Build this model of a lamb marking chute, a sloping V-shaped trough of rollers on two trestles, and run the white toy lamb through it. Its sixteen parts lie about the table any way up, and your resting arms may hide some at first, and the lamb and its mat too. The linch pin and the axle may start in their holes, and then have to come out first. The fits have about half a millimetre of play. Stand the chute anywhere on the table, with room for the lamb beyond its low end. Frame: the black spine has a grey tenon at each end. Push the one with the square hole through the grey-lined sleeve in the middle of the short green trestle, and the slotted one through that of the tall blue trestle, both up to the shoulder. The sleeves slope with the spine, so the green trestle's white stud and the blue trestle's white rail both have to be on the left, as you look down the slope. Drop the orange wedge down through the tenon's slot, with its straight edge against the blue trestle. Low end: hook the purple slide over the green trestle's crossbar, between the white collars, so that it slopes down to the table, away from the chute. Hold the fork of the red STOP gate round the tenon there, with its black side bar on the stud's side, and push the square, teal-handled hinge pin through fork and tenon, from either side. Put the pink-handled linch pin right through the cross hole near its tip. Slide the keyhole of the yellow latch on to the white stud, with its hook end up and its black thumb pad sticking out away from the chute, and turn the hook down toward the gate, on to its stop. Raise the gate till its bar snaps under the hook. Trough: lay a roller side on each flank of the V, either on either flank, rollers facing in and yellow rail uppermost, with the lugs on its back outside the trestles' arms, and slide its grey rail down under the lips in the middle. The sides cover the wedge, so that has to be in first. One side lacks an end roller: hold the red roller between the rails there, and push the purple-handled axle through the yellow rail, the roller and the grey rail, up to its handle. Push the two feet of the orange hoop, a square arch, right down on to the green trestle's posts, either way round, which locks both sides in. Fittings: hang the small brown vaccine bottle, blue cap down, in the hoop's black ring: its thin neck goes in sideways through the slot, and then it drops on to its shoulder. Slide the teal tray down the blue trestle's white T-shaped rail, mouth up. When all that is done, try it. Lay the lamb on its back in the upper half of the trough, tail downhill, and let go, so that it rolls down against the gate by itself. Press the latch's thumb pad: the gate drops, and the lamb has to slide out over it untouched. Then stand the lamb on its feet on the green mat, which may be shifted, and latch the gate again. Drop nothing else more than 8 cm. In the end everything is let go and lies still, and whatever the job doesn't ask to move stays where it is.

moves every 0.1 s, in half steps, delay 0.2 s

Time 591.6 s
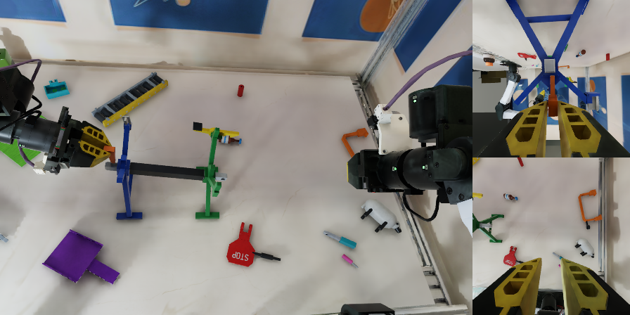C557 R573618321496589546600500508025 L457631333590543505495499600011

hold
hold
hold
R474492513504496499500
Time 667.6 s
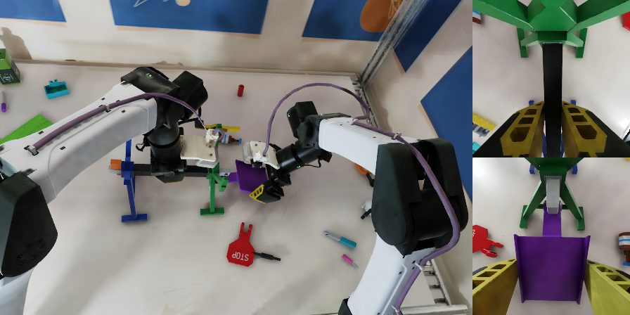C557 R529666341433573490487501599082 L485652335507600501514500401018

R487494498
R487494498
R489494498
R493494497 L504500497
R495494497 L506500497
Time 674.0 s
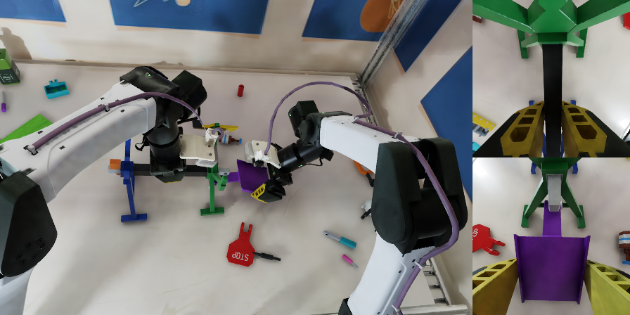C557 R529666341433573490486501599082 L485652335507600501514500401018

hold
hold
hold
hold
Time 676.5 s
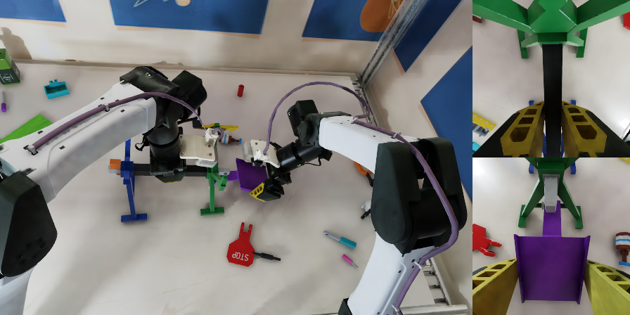C557 R529666341432573490486500599082 L485652335507600501514500401018

R499492496
R499492496
R499492496
R499492496
R499494496
R499492496
R499492496
R500494498
R500494498
R499494496
R500494498
R500494498
R500494498
R500496498
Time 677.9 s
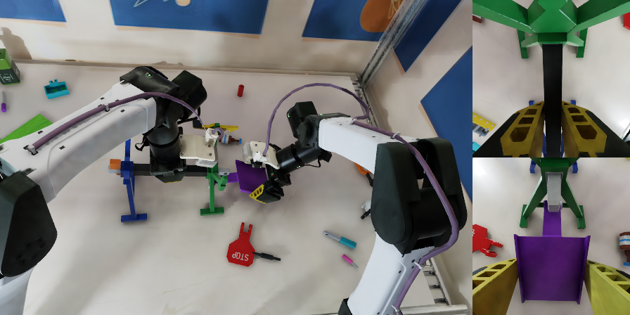C557 R529666341432573490486501599082 L485652335507600501514500401018

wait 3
R498500500
R496500503500500502490
R494500503
R493500503
R493498503
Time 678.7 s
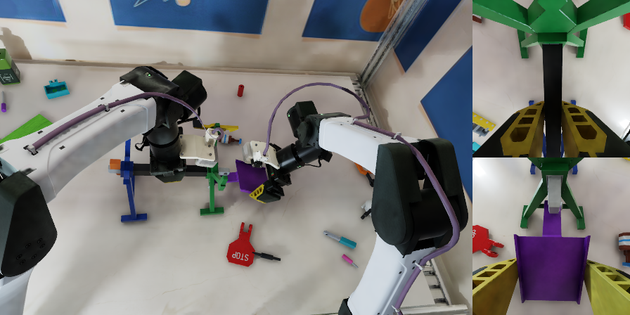C557 R529666341432573490486501599082 L485652335507600501514500401018

R493498503
R491496504
R489496504
R487496505
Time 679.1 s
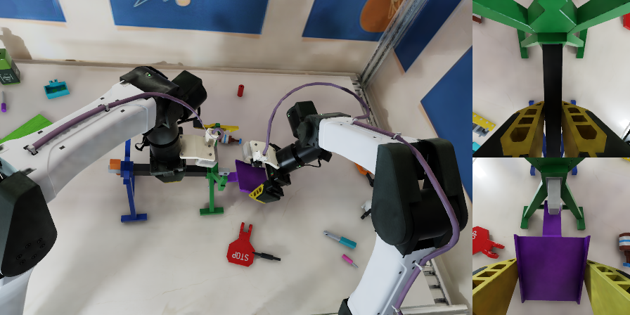C557 R528666340432573490487502599082 L485652335507600501514500401018

R487498505
R485498505
R485498507
R485498507506498501490
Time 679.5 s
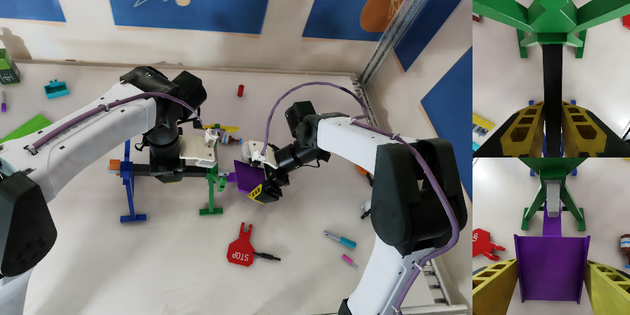C557 R527666340432572489487503599082 L485652335507600501514500401018

R485500507506498501490
R489500508508498500490
R491500508508498500490
R494500509508498500490
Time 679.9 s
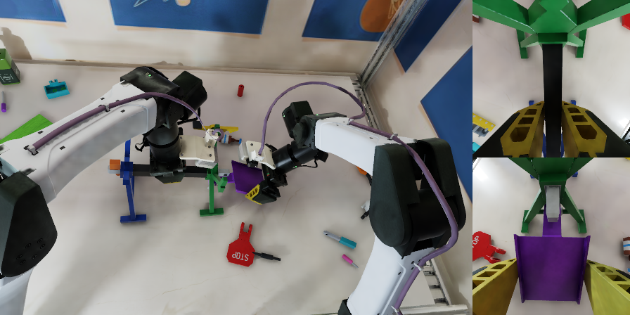C557 R526666339432573488487504599082 L485652335507600500514499401018

R494498509508498500490
R494500509508498500490
R494500509508498500490
R496498509508498500490
R500498508506500501490
R502500508
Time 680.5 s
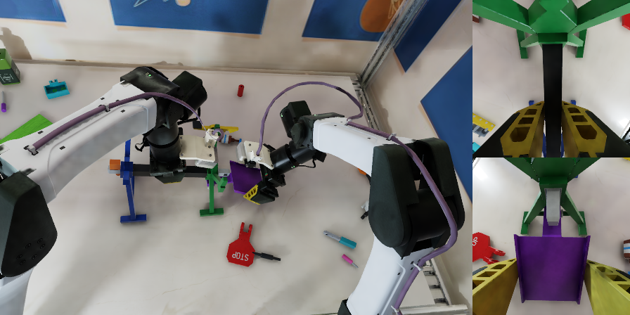C557 R525666340432573489486503599082 L485652335507600501514500401018

R501500506
R503502504
R503504504
R502504502
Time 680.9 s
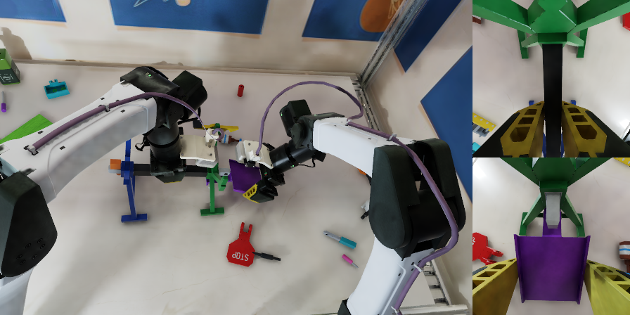C557 R525665340432573490486501599082 L485652335508600501514500401018

R502502502
R502502502
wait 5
R505502503
R507504503
R507506503498500502490
R507508503
R505510503
R502512502
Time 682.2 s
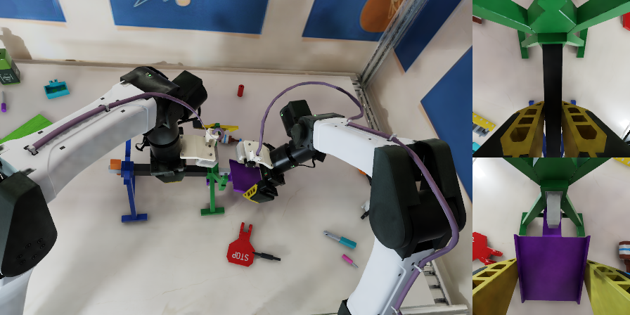C557 R525665340432573491487500599082 L485652335508600501514500401018

R500516500
R500518500
R500520500
R500522498
R499524496
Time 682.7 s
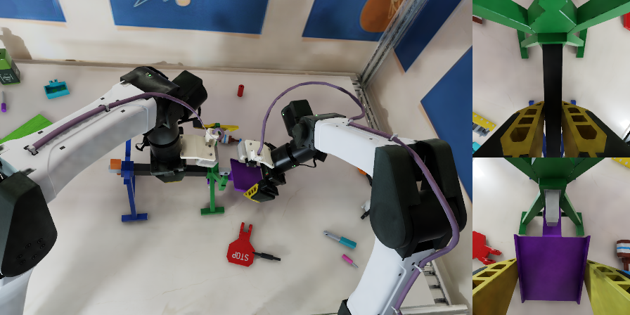C557 R525665341432572491487499599082 L485652336508600501514500401018

R499526496
R499524496
R499522496
R499520496494500499490
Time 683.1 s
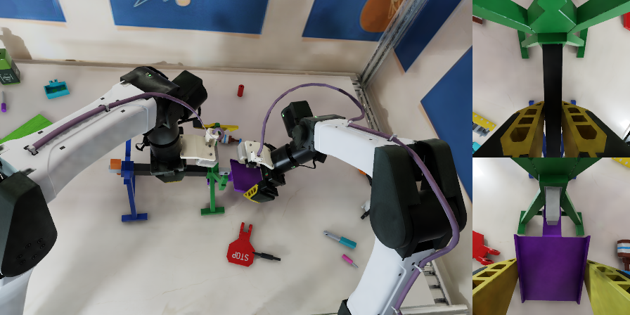C557 R525666341431572492487499599082 L485652336508600502514500401018

R499520494494500499490
R501520494494500499490
R501518496
R500510498
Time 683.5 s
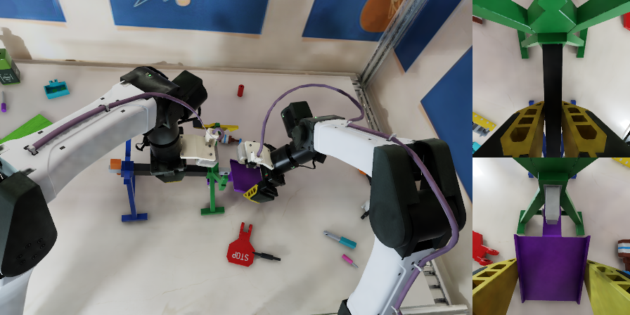C557 R525667341431572491487499599082 L485652336508600502514500401018

hold
hold
hold
R500500500498500500514 L502500500500500498524
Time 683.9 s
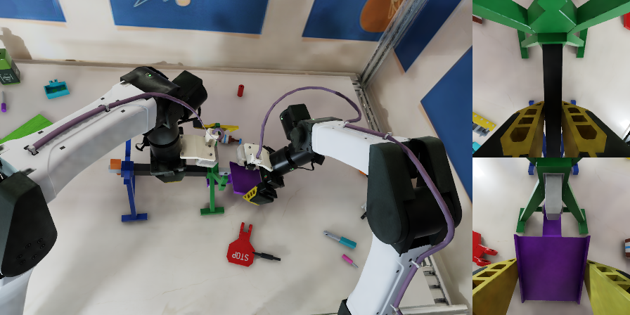C557 R525669340432572490487501599082 L485652336507600501514500401018

R500500500498500500512 L502500500500500498524
R500500500498500500509 L502500500500500498515
L501504496
L499508496
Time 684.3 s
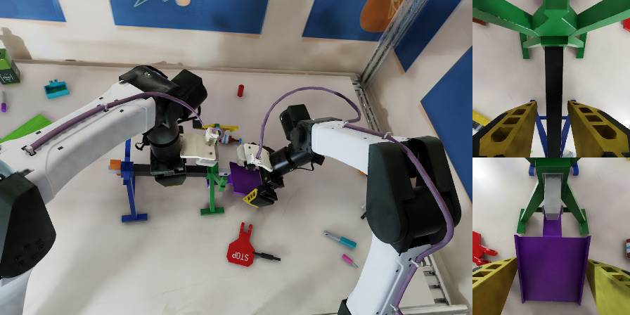C557 R525669340431572490487501599092 L485651336508600503514502401041

L499508496
L499508496
L501508494
L499506496
L499504496
hold
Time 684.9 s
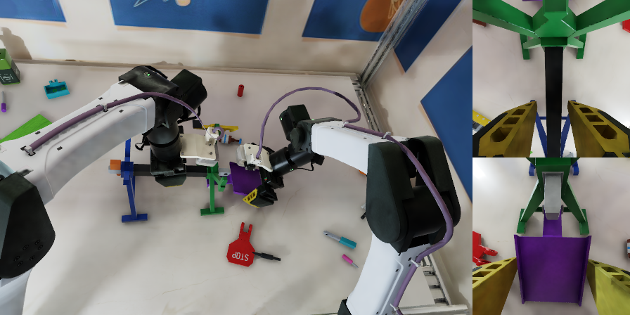C557 R525669340431572490487501599092 L485652336509600502514501401041

hold
hold
hold
hold
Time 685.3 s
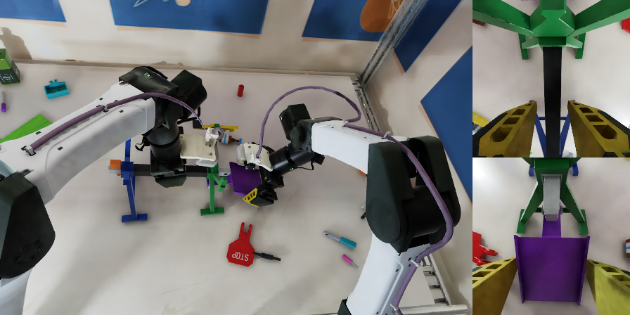C557 R525669340431572490487501599092 L486652335509600502514501401041

R517486491496498499500 L490482492496498503500
R533474479491496498500 L482464483493496505500
R543444492494500499500 L470434481494486503500
R544420504496504499500 L460408483500474500500
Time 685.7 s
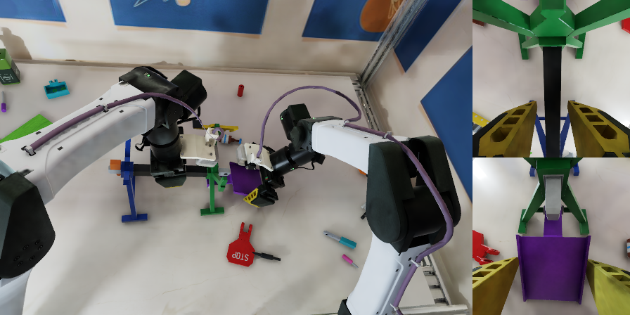C557 R527668340432572488486503599092 L485651335508600501514500401041

R522420520500506500500 L446400482506464497500
R503430526504508501500 L437398480507456497500
R491448518504508501500 L443416480507460497500
R486460535502514502500 L445440478504464499500
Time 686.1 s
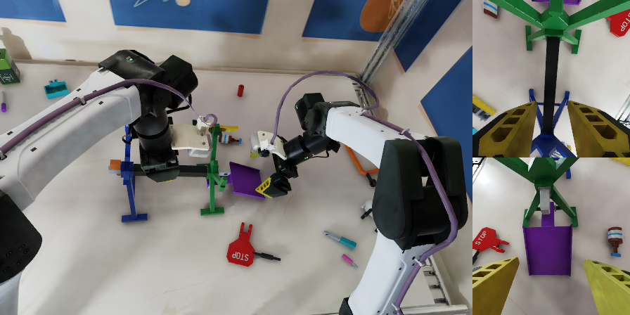C557 R532659345432572490489504599092 L480638334511599505527502404041

R481462559502518502500 L445458478500466502500
R475462580504520501500 L441462477500466502500
R477482559500516500500 L452470483500474502500
R481500540496514501500 L456470484502476502500
